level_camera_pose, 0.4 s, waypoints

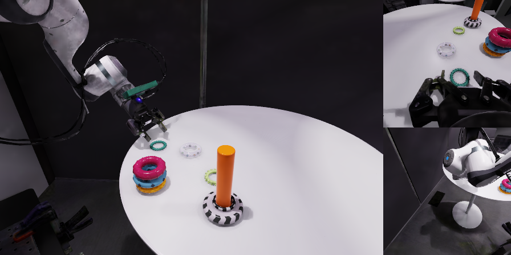R -135 435 731, 61 64 -46, -62 2 -79, 80. Camera 481, -1 48 88, 100 2 0
R466609433561564454438502421080

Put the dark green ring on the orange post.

R463610433559564450436499423080
